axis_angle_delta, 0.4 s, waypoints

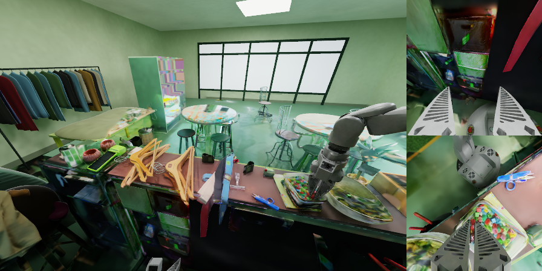R 326 -463 78, 1 -1 -100, 77 64 0, 9. L 213 204 -232, 76 0 -65, -1 -100 -1, 119. Base. Camera -106 27 597, 89 0 -46, 0 -100 0

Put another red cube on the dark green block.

right position: 0.1 0.3 3.3; rotation: 0.79 -0.08 -0.61 0.3; gripper: 0.0
left position: 0.0 0.0 0.0; rotation: -0.70 0.56 0.45 0.1
base: 0.0 0.0 0.0
